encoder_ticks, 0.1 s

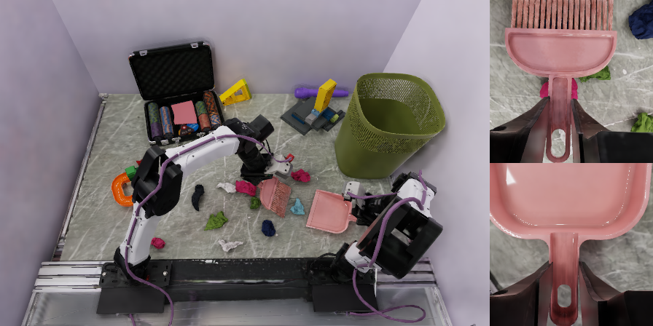R joints -43 76 42 -66 -27 -113, 156 -382 60, 20 44 -88, 93 -37 2, 26. L joints -47 122 105 -58 25 57, 273 -61 101, -17 -46 -87, -95 32 2, 21. Camera -180 9 947, 52 -3 -85, -2 -100 3
1562,2918,2526,1301,1743,758,26,1510,3439,3241,1384,2337,2702,21

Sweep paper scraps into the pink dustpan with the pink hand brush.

1560,2916,2503,1314,1738,756,0,1462,3497,3343,1354,2330,2671,0
